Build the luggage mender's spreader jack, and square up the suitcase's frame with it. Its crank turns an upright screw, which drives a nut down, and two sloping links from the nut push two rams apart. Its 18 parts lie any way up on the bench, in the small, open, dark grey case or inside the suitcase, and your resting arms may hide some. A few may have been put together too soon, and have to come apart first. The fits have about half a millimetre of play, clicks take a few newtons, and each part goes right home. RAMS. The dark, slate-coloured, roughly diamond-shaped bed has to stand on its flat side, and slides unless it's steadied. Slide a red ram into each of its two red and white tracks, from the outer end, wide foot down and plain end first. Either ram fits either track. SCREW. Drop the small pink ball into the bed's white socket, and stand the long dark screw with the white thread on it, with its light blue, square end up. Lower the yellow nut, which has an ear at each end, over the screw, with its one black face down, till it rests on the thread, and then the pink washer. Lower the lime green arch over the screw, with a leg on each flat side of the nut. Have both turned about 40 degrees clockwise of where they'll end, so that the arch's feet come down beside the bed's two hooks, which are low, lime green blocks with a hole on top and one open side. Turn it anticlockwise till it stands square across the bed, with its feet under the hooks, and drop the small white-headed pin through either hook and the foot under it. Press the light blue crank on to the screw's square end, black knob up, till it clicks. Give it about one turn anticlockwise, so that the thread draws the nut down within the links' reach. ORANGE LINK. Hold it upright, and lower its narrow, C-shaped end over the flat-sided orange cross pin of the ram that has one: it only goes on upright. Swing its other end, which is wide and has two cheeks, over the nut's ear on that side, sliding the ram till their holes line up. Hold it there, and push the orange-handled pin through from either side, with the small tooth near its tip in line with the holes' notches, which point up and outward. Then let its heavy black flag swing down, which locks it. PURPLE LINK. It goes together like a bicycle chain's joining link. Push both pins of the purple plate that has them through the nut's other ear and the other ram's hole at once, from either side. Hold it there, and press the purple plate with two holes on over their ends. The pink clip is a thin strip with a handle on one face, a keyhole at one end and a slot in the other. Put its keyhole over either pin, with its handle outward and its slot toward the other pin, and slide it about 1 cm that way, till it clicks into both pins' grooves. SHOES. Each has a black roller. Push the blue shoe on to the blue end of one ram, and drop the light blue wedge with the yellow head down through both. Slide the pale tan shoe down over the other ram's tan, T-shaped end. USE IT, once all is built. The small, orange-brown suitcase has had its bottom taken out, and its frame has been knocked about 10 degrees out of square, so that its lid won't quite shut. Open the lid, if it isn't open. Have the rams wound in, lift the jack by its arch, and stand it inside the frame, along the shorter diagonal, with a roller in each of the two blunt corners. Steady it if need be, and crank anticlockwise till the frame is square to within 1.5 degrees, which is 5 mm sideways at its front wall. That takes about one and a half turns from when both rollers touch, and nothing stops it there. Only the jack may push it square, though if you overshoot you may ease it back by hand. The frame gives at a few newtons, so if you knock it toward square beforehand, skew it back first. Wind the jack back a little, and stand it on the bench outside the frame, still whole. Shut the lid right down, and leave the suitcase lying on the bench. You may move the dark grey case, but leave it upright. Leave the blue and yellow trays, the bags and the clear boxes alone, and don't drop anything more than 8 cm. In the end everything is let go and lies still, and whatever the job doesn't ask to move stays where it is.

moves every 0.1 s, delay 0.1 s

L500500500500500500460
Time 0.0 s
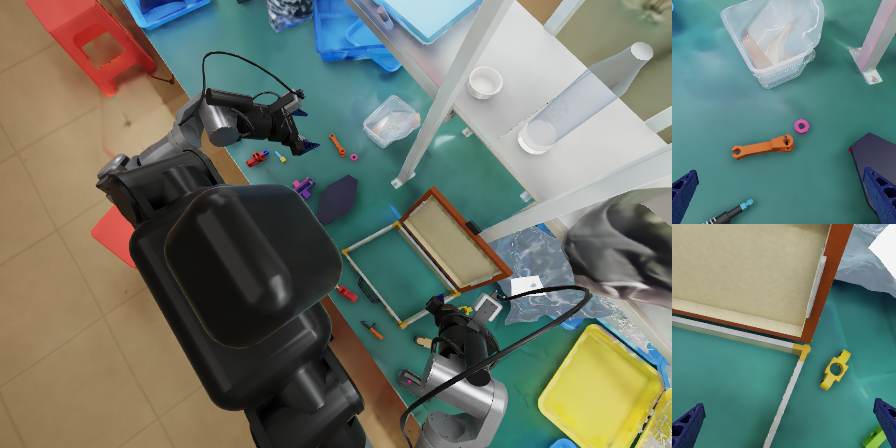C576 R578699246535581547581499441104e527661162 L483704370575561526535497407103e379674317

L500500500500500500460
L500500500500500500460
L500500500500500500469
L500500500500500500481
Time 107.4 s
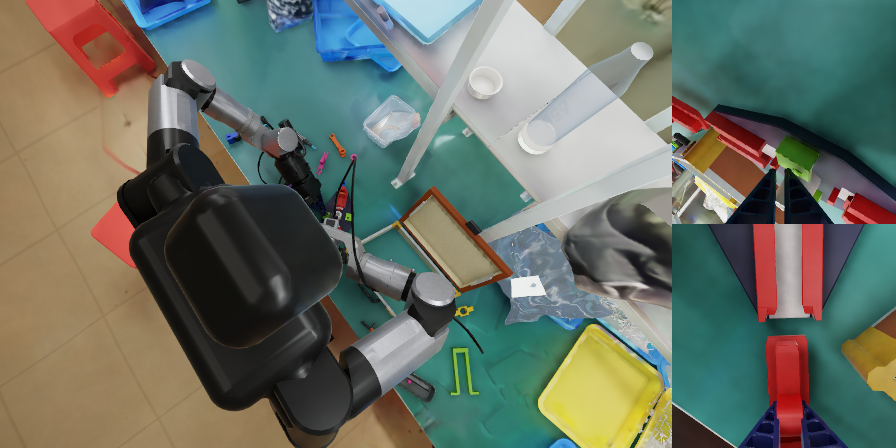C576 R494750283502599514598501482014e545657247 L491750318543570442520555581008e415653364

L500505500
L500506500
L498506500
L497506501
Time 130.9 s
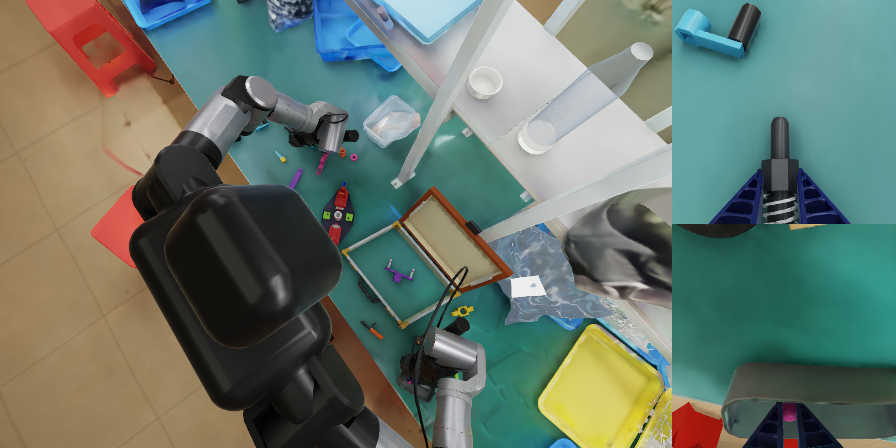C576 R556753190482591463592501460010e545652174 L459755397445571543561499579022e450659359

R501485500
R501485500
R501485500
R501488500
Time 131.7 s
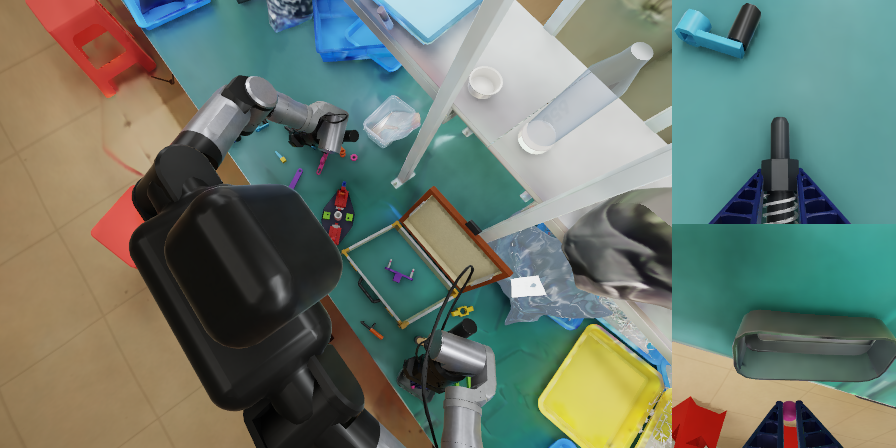C576 R556742190482591463592502460010e546644171 L459755397445571543561499579022e450659359

R501484501e505484500
R502484501e505483500
R502485500
R501489500
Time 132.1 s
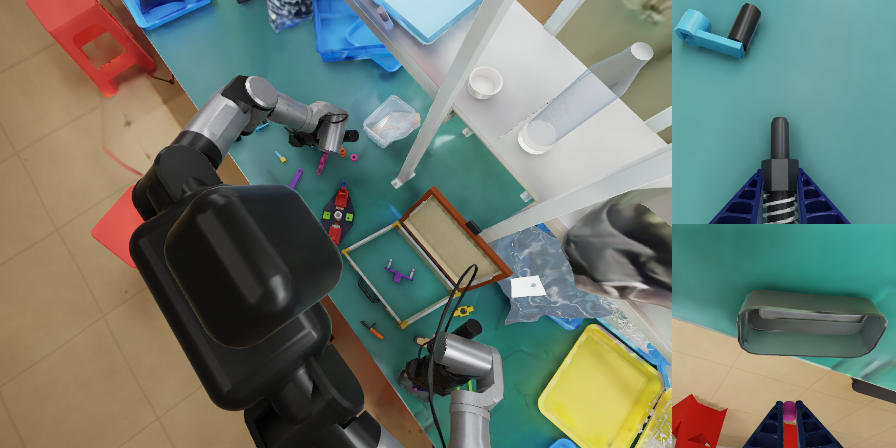C576 R556735190482591463592502460010e547640170 L459755397445571543561499579022e450659359

R501494500
R501498501
hold
hold
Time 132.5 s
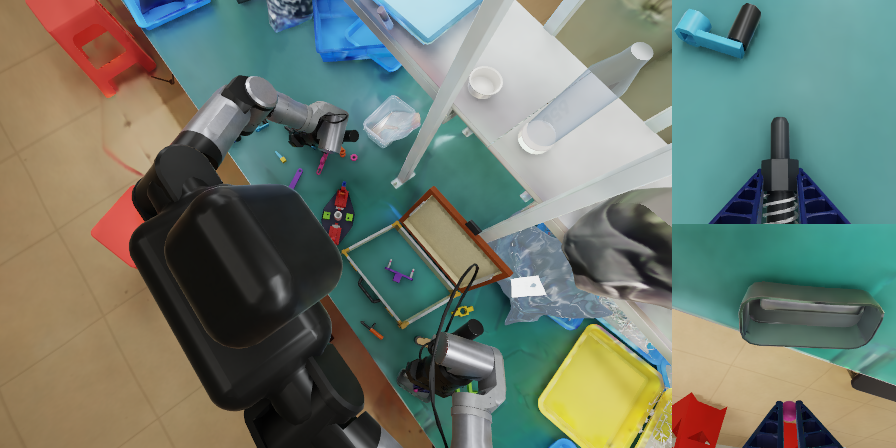C576 R556734190483591463592501460010e547638170 L459755397445571543561499579022e450659359

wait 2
R501500502e500500501
R500501508501503499491e501501502
R498503515502506498491e502504504
R497505523503509496491e503505506
R497506531505512495491e505506508
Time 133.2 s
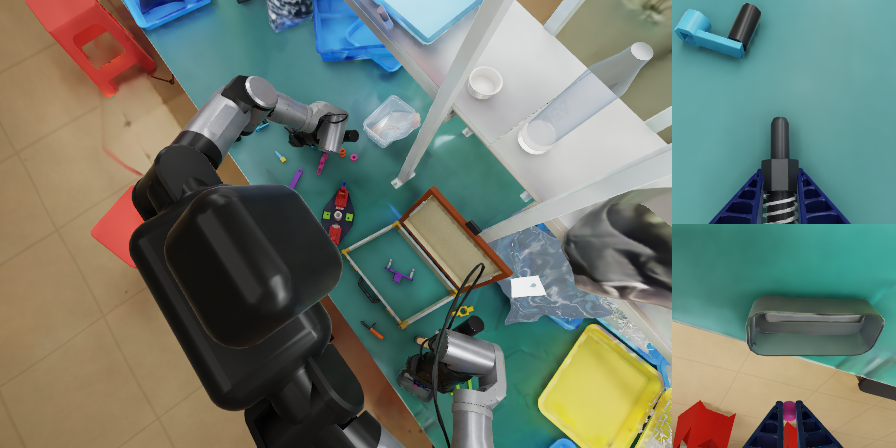C576 R556735196483593467588499452010e548639172 L459755397445571543561499579022e450659359

R496506537506513495491e506507511
R495506542506515495491e507508513
R492505547506517496491e508509516
R491503550506518496491e508509518
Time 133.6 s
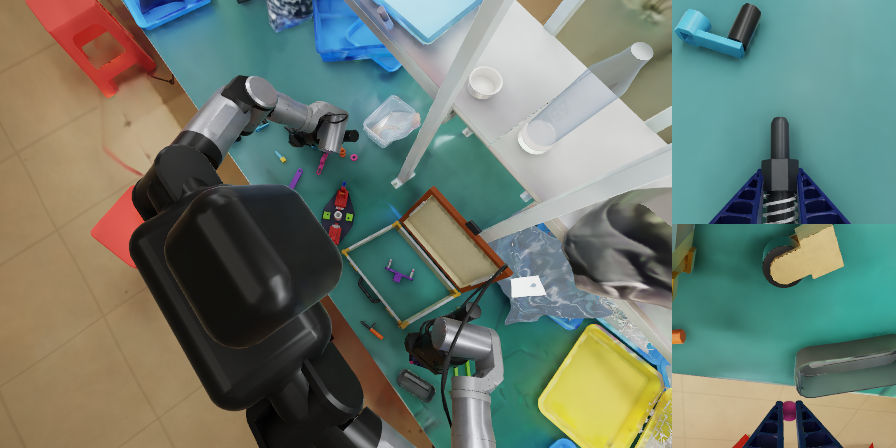C576 R553737213484596478574497433010e551642176 L459755397445571543561499579022e450659359

R491501551506519496491e508508519
R489499552506519497491e508507520
R487497553506519499491e508506521
R486495552505519500491e508505522
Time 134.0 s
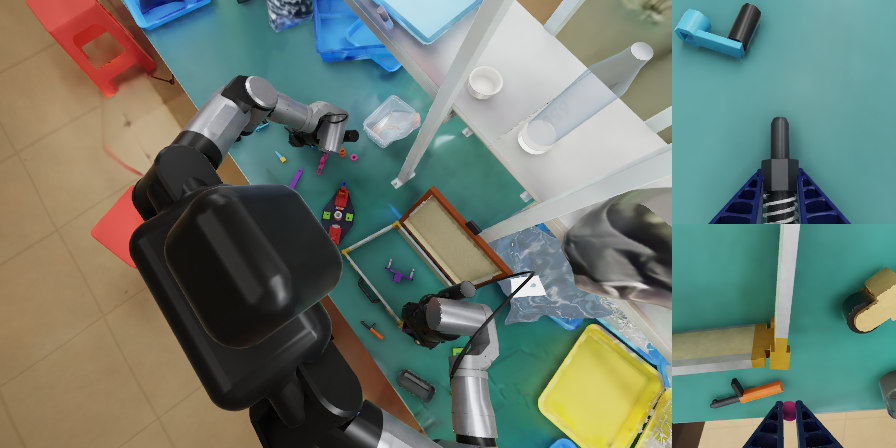C576 R549737234483598491551501414010e554645184 L459755397445571543561499579022e450659359

R486493549504518500491e508504522
R485492546504517500491e507503521
R485492543504516501491e506502520
R484492538503515502491e505501519
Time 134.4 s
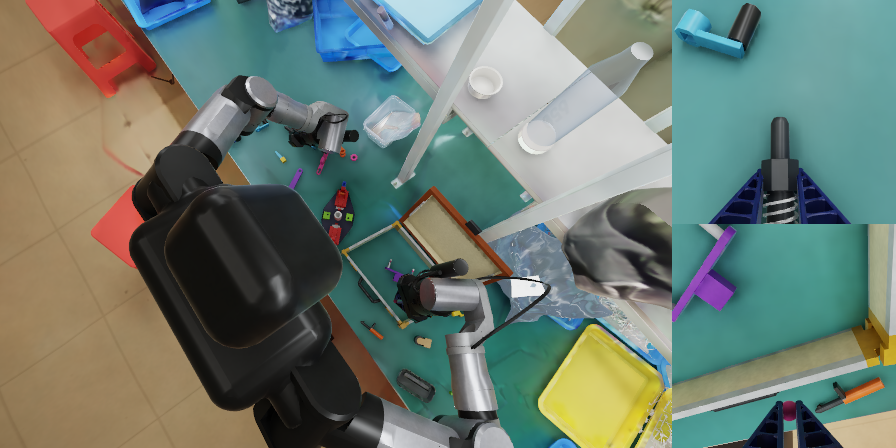C576 R543733253482598501526506404010e557647193 L459755397445571543561499579022e450659359

R486492533502513502491e505500518
R488493528502511501491e504500516
R490494522501509501491e503499513
R491495516501506501491e502500510
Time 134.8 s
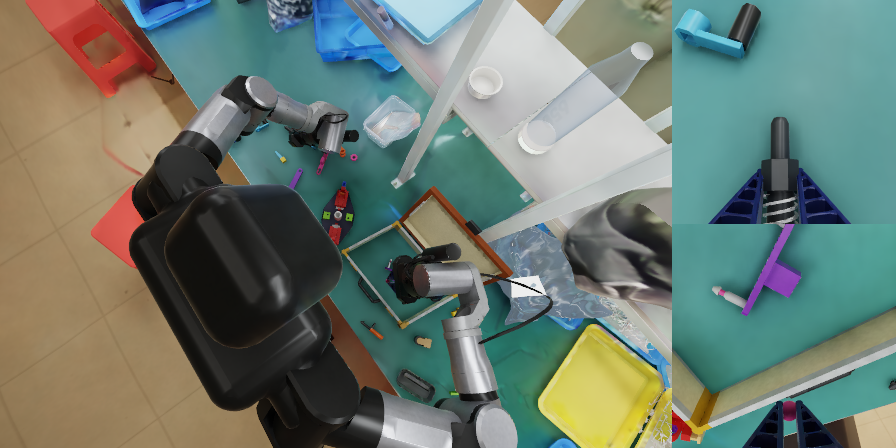C576 R538730265481598507508509401010e558647198 L459755397445571543561499579022e450659359

R494497510501503501491e501500506
R497499504e500500503
hold
hold
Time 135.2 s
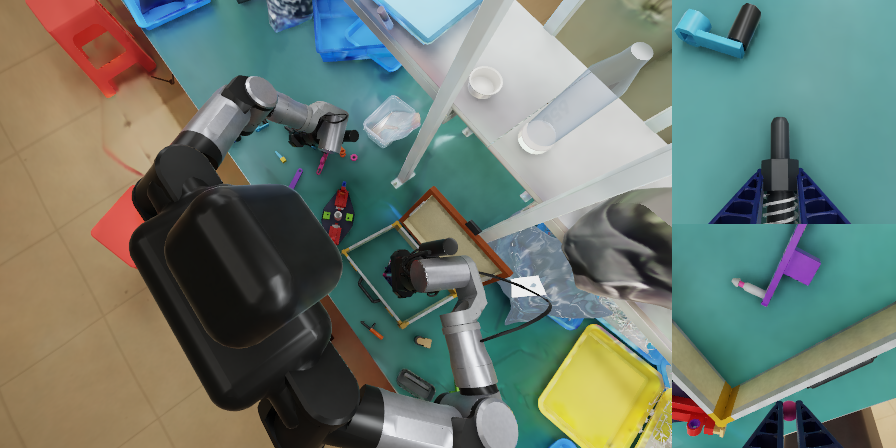C576 R536729268480598508506510401010e559647201 L459755397445571543561499579022e450659359

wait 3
R499502503500502500491e500501503
R496505511500505501491e500505508
R491508522501509502491e499509515
R486511532501513503491e498512521
R481514540501516504491e497514527
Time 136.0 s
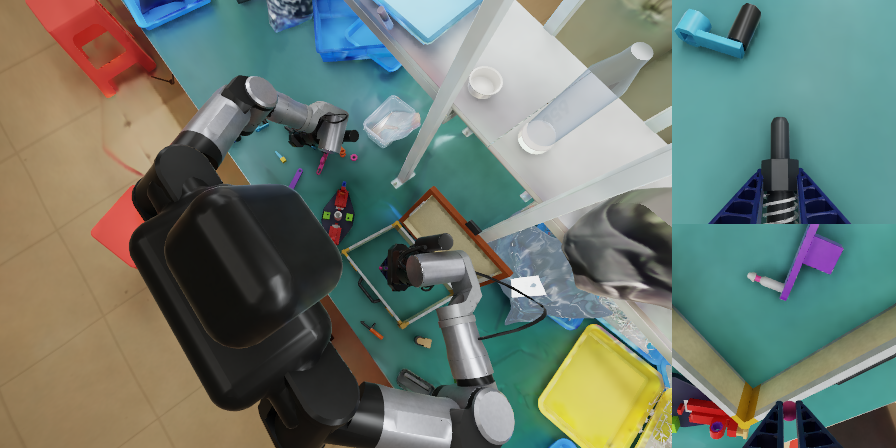C576 R532732276478597512492510401010e558650206 L459755397445571543561499579022e450659359

R476515545501518505491e495515532
R472515547500519506491e493515534
R469515548500519506491e490515536
R467514548500519506491e488514536
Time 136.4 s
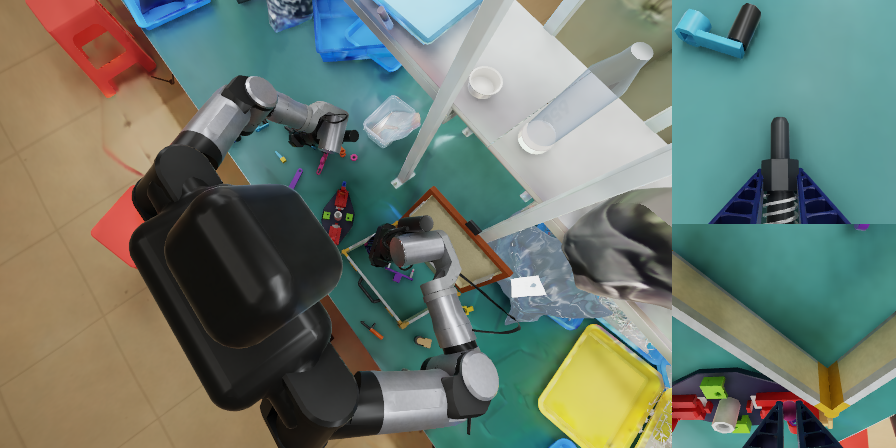C576 R520738296474595519464509407010e555656220 L459755397445571543561499579022e450659359

R466513545499518507491e487512535
R467511540499516506491e486510533
R471509534499514505491e486508528
R474507528500511504491e488506523
